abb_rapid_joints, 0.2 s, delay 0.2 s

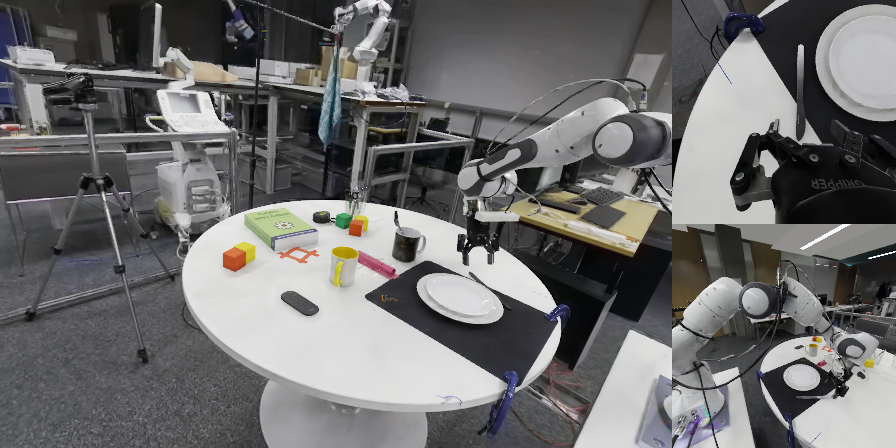R joints -20 51 -3 -80 5 107 4, 570 -221 51, -37 19 -91, 48 88 -1, 86. Camera 172 861 576, 65 -66 -38, -67 -73 11
MoveAbsJ [-19.8,51.4,-3.1,-79.9,4.7,106.6,3.8], vmax, fine, tool0;
g_MoveTo 85.7;

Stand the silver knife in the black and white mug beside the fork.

MoveAbsJ [-19.9,52.8,-3.0,-80.8,4.8,108.8,3.4], vmax, fine, tool0;
g_MoveTo 75.0;
